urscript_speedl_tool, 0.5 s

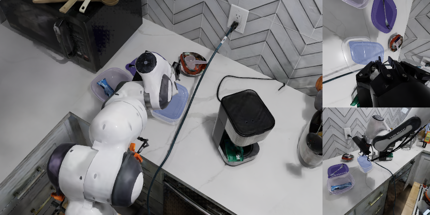R 54 1092 828, 28 86 42, 42 -51 75, 34. Camera 1237, 0 84 55, 100 0 0

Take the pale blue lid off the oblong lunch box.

speedl(in_tool([0.001, 0.001, 0.051, 0.01, 0.01, -0.01]), a=5)
rq_move(158)
